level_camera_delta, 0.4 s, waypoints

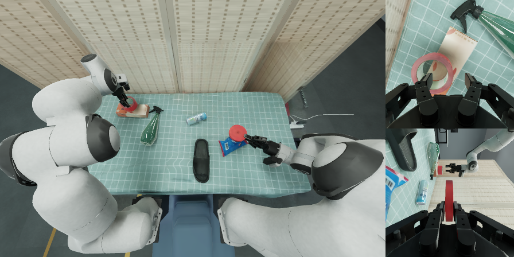R 291 684 229, -89 2 46, -2 -100 0, 15. L -439 730 494, 4 100 -1, 41 -2 -91, 60. Camera 876, -1 92 38, 100 1 0

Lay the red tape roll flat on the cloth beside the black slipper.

R504497493500496502485 L492503493501504504499
